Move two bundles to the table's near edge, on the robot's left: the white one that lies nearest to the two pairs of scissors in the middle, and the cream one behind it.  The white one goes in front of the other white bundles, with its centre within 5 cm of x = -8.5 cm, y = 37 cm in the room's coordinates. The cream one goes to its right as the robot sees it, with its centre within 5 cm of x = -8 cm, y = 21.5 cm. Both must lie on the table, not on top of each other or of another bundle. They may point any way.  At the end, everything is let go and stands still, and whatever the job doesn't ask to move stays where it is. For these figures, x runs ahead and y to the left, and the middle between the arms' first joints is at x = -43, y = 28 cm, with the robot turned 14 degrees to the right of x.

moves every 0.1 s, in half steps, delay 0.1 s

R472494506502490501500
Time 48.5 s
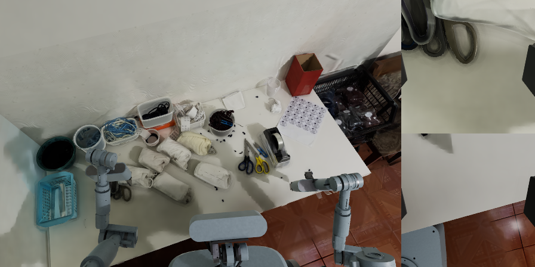C561 R613792344499596528600499506088e638782270 L407783343502600501600498508088e408770286

R449488513503482502500 L500502496
R416482521506470506500 L500502496
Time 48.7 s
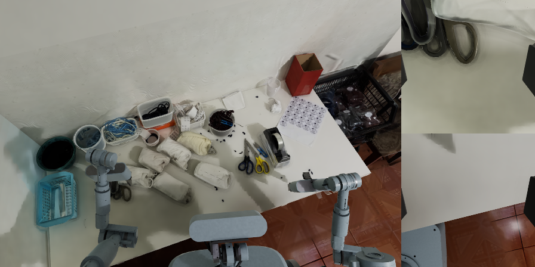C561 R610792344497596527599500510088e636783271 L407783343502600501600498508088e408770286

R391478527507462507500
R380478529507460507500
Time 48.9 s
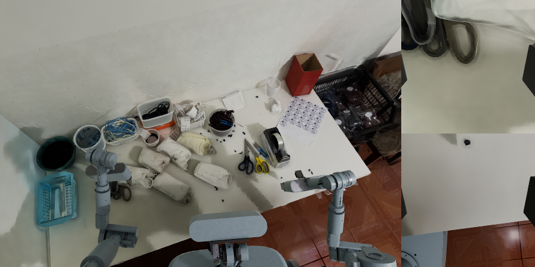C561 R603790345493595529598502519088e634783274 L407783343502600501600498508088e408770286

R376480529506460509500
R373482529506458509500
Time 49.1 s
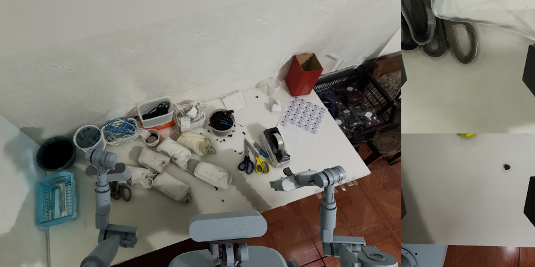C561 R586787349483594530593505537088e627782280 L407783343502600501600498508088e408770286

R373484529509458508500
R373488529509460508500
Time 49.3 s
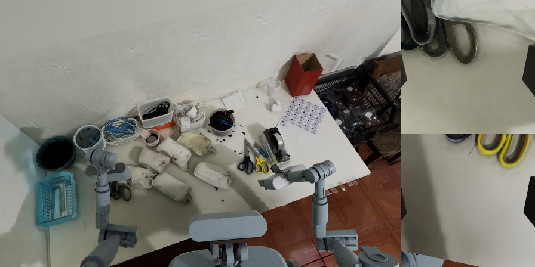C561 R576786351477593529587507548088e623781283 L407783343502600501600498508088e408770286

R374490528507460507500
R373494529506462506500
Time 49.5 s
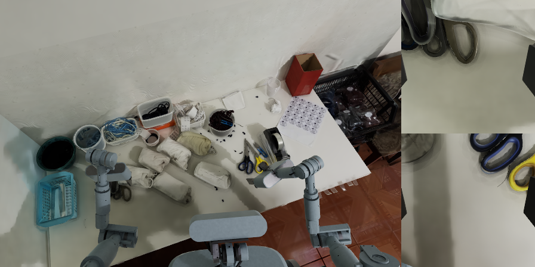C561 R558784354467590528576508564088e616780287 L407783343502600501600498508088e408770286

R373496529505462508500e423484525
R374498528506462509500e417484519
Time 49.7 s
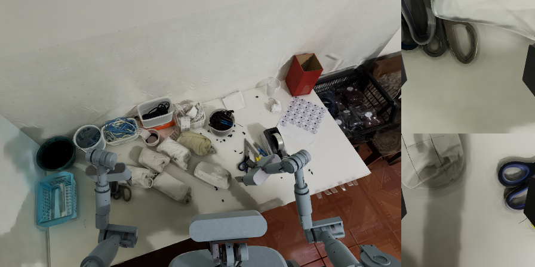C561 R544783357461589524565508575088e609778291 L407783343502600501600498508088e408770286

R370500527506464509500
R380504526506466506500
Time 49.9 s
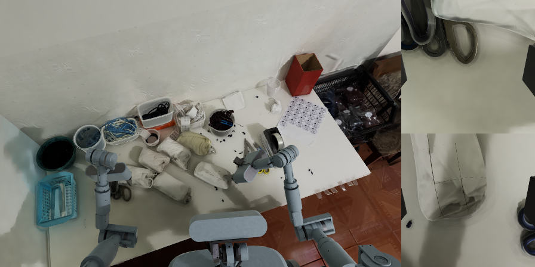C561 R530783360454587520554509584088e601776293 L407783343502600501600498508088e408770286

R387506526507466504500
R414506522505474503500e437478510
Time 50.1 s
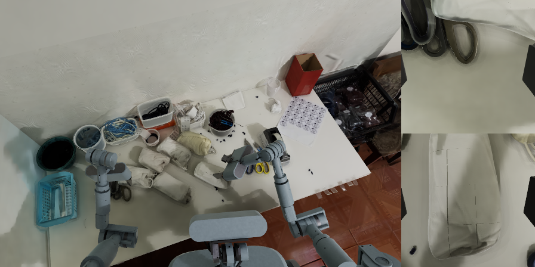C561 R517783363450585516542508590088e595774296 L407783343502600501600498508088e408770286

R438506516502482504500e443484500
R470504507501492503500
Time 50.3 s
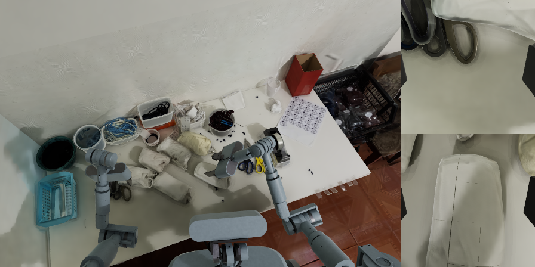C561 R508783365447584513533506594088e589771297 L407783343502600501600498508088e408770286

R497504505
R504504505
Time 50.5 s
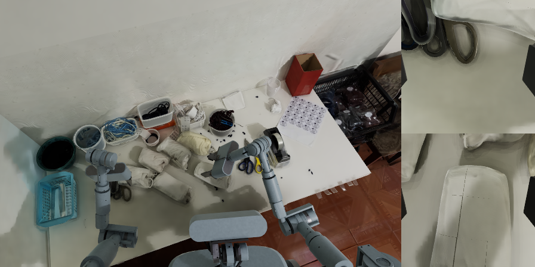C561 R505784364446583511531507595088e586771297 L407783343502600501600498508088e408770286

R507504504
R507504504
R505504503
R503502502
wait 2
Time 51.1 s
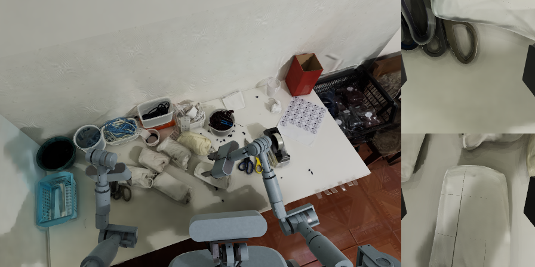C561 R505784365446583512531507595088e586771297 L407783343502600501600498508088e408770286

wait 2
R497522505500504500500
R493546507500506500500
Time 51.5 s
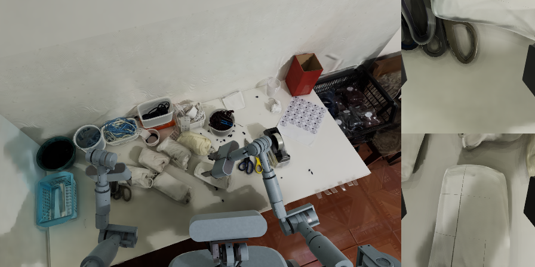C561 R505784366446583513532506595088e586771297 L407783343502600501600498508088e408770286

R492560505498506499500
R492566505498508499500
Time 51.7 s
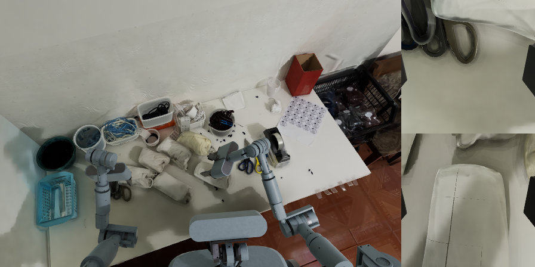C561 R505787366446583514534506594088e587772295 L407783343502600501600498508088e408770286

R496556502e490516468
R498544499e487512471
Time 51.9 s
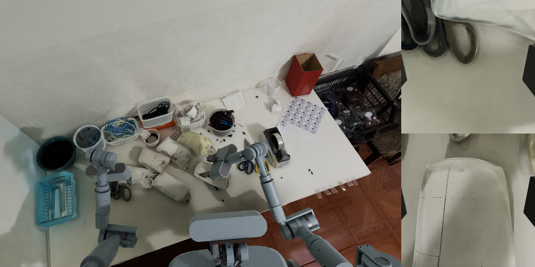C561 R504796367447583515537506593088e587774292 L407783343502600501600498508088e408770286

R497534498
R499530497
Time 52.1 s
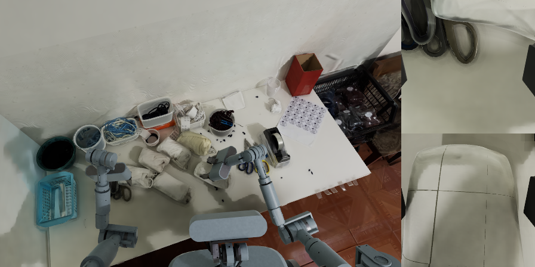C561 R504800367447583515537506593088e586775289 L407783343502600501600498508088e408770286

R499530497
R501530498
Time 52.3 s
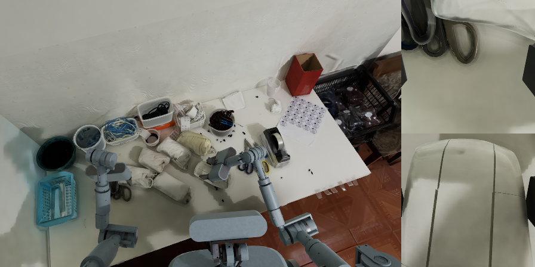C561 R503802367446583515537507593088e586775288 L407783343502600501600498508088e408770286

R502528497
R502528497
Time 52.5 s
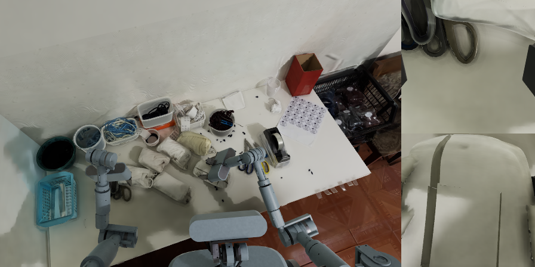C561 R502803368445582516538507592088e586776287 L407783343502600501600498508088e408770286

R502520497501498498460
R504512498501498498460
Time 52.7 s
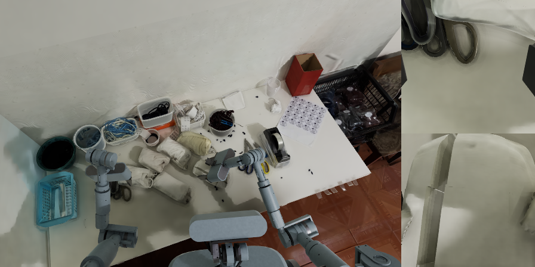C561 R501803368443581516538508592084e586776287 L407783343502600501600498508088e408770286

R527534505502500489460e503504492
R513514499501498494460e494502491
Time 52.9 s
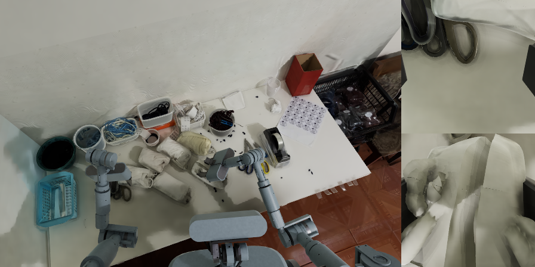C561 R499801368442580517538509592065e586776287 L407783343502600501600498508088e408770286

R500500500500500500500
R500500500500500500500
